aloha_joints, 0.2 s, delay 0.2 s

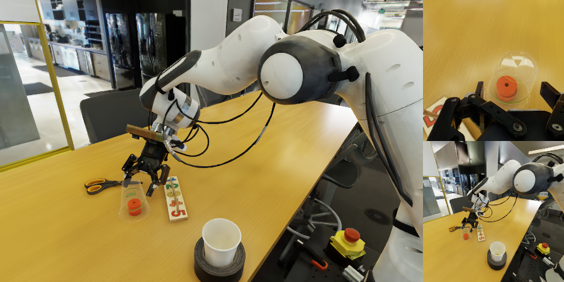R joints 10 41 -10 -88 53 102 47, 630 198 69, -24 72 -66, 95 32 0, 88. Camera 112 459 516, 59 -68 -44, -74 -67 5
[0.166, 0.720, -0.175, -1.535, 0.926, 1.780, 0.827, 1.00]

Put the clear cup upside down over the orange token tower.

[0.205, 0.612, -0.210, -1.555, 0.825, 1.787, 0.916, 1.00]
